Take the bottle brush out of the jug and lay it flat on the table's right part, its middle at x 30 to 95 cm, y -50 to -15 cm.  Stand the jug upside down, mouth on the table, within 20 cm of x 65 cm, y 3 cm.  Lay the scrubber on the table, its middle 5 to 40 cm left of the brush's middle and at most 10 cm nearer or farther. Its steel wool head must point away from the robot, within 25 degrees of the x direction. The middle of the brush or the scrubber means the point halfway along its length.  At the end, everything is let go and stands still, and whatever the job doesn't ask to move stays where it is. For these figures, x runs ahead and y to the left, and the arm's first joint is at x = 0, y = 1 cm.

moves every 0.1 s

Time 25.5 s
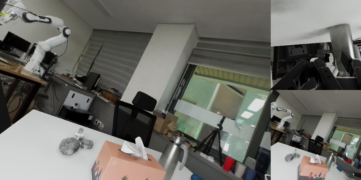C496 R640545418424544549440483422036e662417327

R457494509515482514500
R458495511516483514500
R459497512516483515500
R459498513517483515500
R459498514516484516500
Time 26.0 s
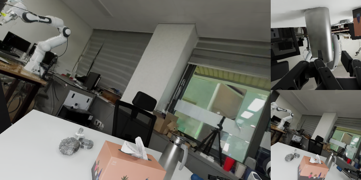C496 R621542416408523532464485408036e665426331

R463500515516485515500
R472502515514489512500e514547511
R477502516513491510500e512544509
R482501515512493509500
R486498515511495508500
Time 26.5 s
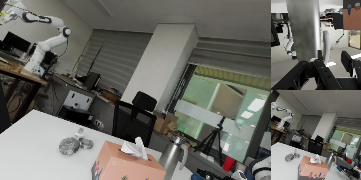C496 R608541416402508517482490402036e667438336

R490498514510496508500
R493499514510497507500
R495500514509498505500
R495501514509499505500
R494500513508499504500e507525500
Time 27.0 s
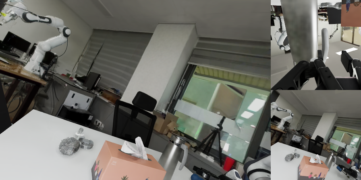C496 R604541417401502511489493401036e667444337

R494500512508498505500e508525500
R495499513508499505500
R500499514507501504500
R504499514506502504500
R506499513505503503500
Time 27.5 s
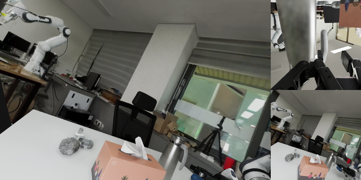C496 R601541417400499507493495400036e667447338

R507498512505503503500
R507498512505503503500
R507498512505503503500
R506498510504503503500
R504500506503502502500
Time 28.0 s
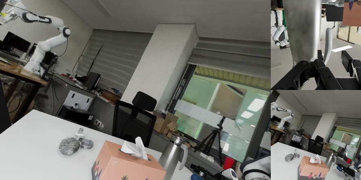C496 R602540419400497509491498400036e668449338

R501500503502501501500
hold
hold
hold
hold
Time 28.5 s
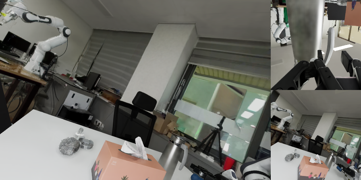C496 R602540420401496510490499400036e669451338

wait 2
R485502497
R471504496
R457505497
R451505500
R460504502e494498504
R468503500499503499500e499497500
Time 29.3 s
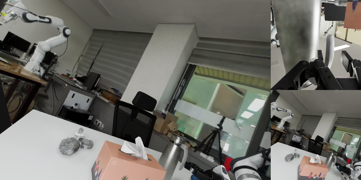C496 R589541419400496507493500400036e666450340

R476502497499504499500
R486502496499504500500
R490502492499504500500
R493500491499504500500
R493500490499504500500e513497489
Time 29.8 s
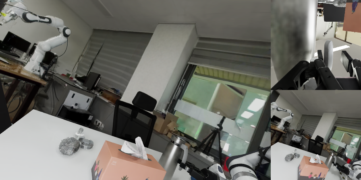C496 R583542416400496507493500400036e666450340

R493499490499504500500e514498488
R494499490499503500500
R494500489
R495501491
R494502493500493499486e503509499
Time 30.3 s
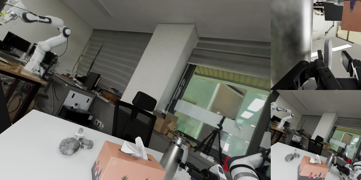C496 R581541413400496508492500400035e668450338

R494502494500485499486e495517507
R495501498499478499489
R497501504498475500500
R497504507498481500500
R496507508498487500500
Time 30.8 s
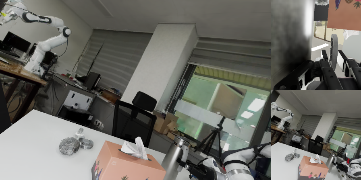C496 R580539411402497483517502402022e665456341

R497509506497493500500
R500508504497497500500
R502507503497499500500
R502505502
R501504501
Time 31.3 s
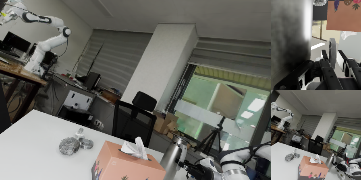C496 R580541413402496479521500402022e662460344

R499502501
hold
hold
hold
hold
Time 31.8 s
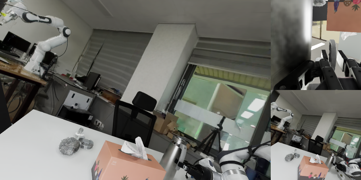C496 R580542413402496478522499402022e662460344

hold
hold
R500499499500500500478
R500499499500500500478
R500499499500500500481
R500499499500500500489
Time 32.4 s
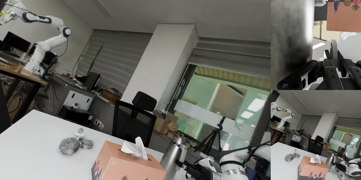C496 R580542413402496478522499402011e661460344

R500499499500500500489
R500499499500500500489
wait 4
R499485501
R498470503
R491461512500501499490
R485455522500502499490
R479455530501504498490
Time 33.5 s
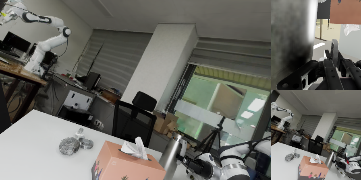C496 R578534416402497479522499402011e661456344

R475460535501504498490
R472464536501504498490
R472466537501504498490
R478472533501504499490
R485476529501504499490
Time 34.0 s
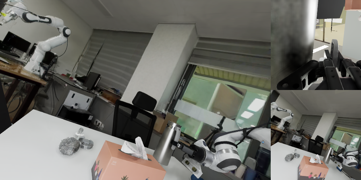C496 R568524426402500481519498402011e656451347

R493483521501504500490
R499487516501504501490
R501490513501503501490
R501491511501503501490
R501491511501503501490
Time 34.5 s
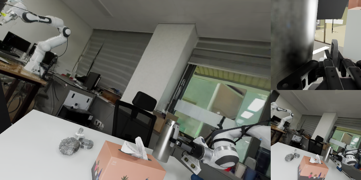C496 R567523428402501482518499402011e655450347

R501491511501503502490
R501491509501503502490
R501493506
R501496503
R501498500
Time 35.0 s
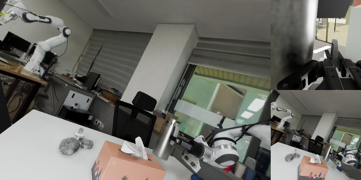C496 R567520431401500484516500401011e655450347

hold
hold
hold
R499501498
R499501499
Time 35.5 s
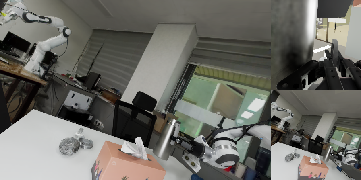C496 R567520431401500484516500401011e655450347

hold
hold
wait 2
R500500500488500498490
R500500500477500496490
R500501500456499493490
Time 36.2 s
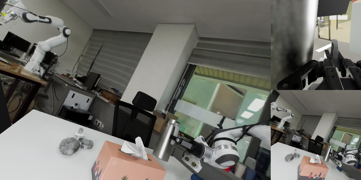C496 R567520431401499485515486402011e655450347

R500502499440499490490
R500503497430498488490
R500502496425496487490
R501499496424495486490
R501497497423495486490
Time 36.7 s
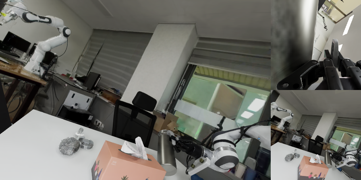C496 R567521431401497487509414451011e652449348

R502496498422495485490
R502495498421495485490
R502495497421495486490
R501495497420495486490
R501496497420496486490e475483506
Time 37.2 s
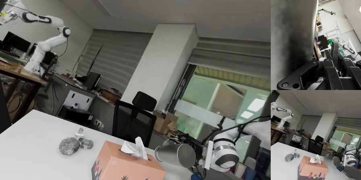C496 R567521432401497487497411545011e647446350

R501496497419496486490e475484506
R495506506435499489490
R489516515450502492490
R484525522462505494490
R482533528468507494490
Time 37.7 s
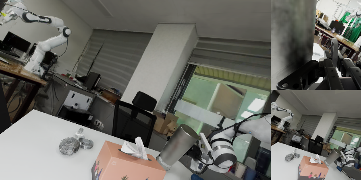C496 R564525436400498493494462592011e642445352

R480538531470508495490
R480540533472509496490
R483541529476507496490
R487538523481505497490
R491534519485503498490
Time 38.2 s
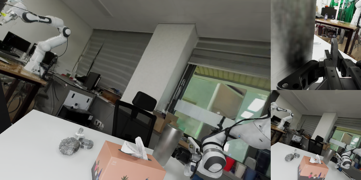C496 R558539444400502505504489599011e637454355

R495524514489501498490
R497521510493500499490
R498518507495499499490
R498518505496499498490
R497517504496498498490
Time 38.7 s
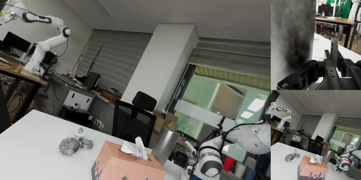C496 R558545447400502507507494600011e636460356

R497516503497498498490
R496515503497498498490
R496515502497497498490
R496515502497497498490
R497512501497497498490
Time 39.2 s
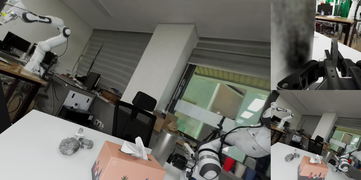C496 R558549447400502508508494600011e635464356

R497510500497497498490
R497507500497497498490
R497505499497497498490
R497504499497497498490
R497504499497497498490
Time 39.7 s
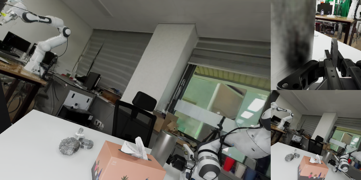C496 R558550448400503508508495600011e634465356

R497504499497497499490
R497502498498497500490
R499501498
R501500498
R502500498
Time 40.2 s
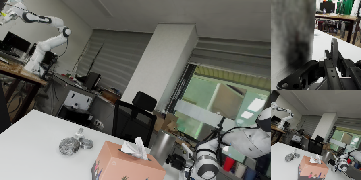C496 R556551448400503505505497600011e632466356

R503500498
R502500499
R501499499
hold
hold
hold
